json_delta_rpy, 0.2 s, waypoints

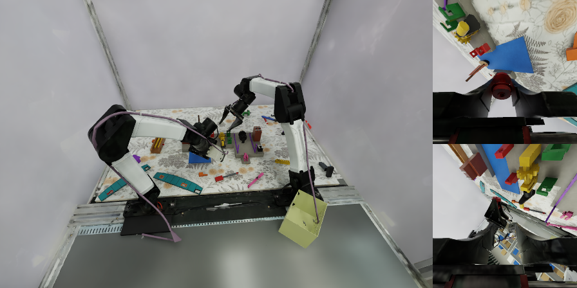R 324 -29 163, -24 67 -70, -33 -73 -60, 50. L 259 99 96, 53 -20 -83, -68 48 -55, 42. Camera -381 67 707, 73 -6 -69, -8 -100 0

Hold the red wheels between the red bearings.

{"right": {"position": {"x": -11.0, "y": 8.6, "z": 13.3}, "rotation": {"roll": 3.5, "pitch": 4.5, "yaw": 0.5}, "grip": 0.58}, "left": {"position": {"x": 16.1, "y": -56.5, "z": 44.1}, "rotation": {"roll": 7.4, "pitch": -15.2, "yaw": -11.4}, "grip": 0.00}}
